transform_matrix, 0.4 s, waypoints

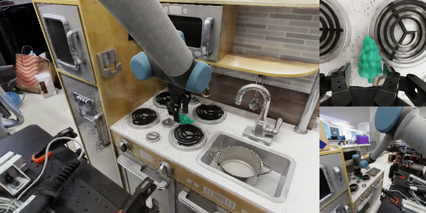R 735 73 38, 6 -8 -100, -100 -8 -5, 53. Camera 200 -308 507, 62 56 -55, 65 -76 -5
matrix: 0.074 -0.996 0.059 0.735 -0.994 -0.078 -0.080 0.073 0.084 -0.053 -0.995 0.038; gripper: 0.053

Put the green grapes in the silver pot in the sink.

matrix: 0.078 -0.996 0.050 0.732 -0.994 -0.081 -0.079 0.074 0.083 -0.043 -0.996 0.028; gripper: 0.013
